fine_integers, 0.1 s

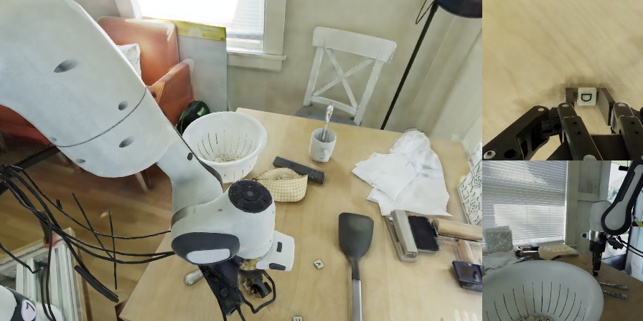R 463 -123 13, -1 -1 -100, -7 100 0, 31. Camera 328 -348 688, 35 63 -70, 87 -50 -2
46268,-12290,1333,1144,-31333,78,3050

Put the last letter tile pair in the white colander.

46276,-12265,1335,1154,-31332,80,13
